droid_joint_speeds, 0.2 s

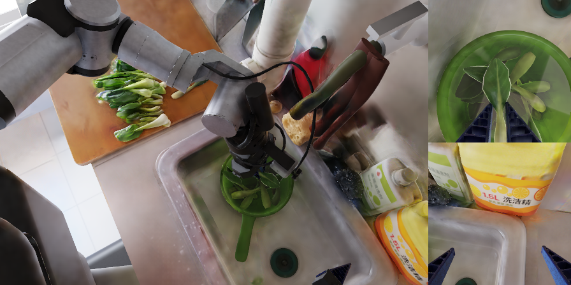R joints -10 -8 -6 -138 -15 87 -93, 437 -217 252, 80 13 -59, 17 -99 1, 103. L joints -63 50 -69 -88 78 51 109, 422 80 96, 15 -41 -90, -93 -36 1, 17. Camera 227 -32 854, 17 30 -94, 87 -49 0

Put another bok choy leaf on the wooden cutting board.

[0.00, 0.00, 0.00, 0.00, 0.00, 0.00, 0.00, 0.00, -0.05, 0.12, 0.04, -0.15, 0.05, 0.08, -0.06, 0.88]
